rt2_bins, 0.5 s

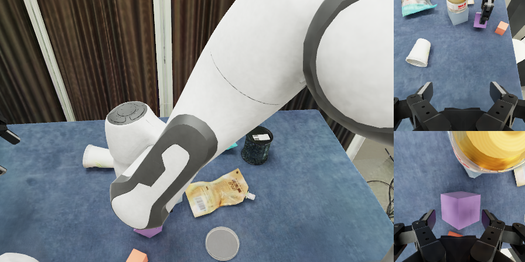R 334 88 73, 1 -1 -100, -7 -100 1, 70. L 398 384 222, 4 -50 -86, -100 -8 0, 85. Camera -57 -3 722, 73 -5 -68, -4 -100 3

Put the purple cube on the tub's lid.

0 129 138 128 128 128 128 44 128 128 128 128 128 128 0
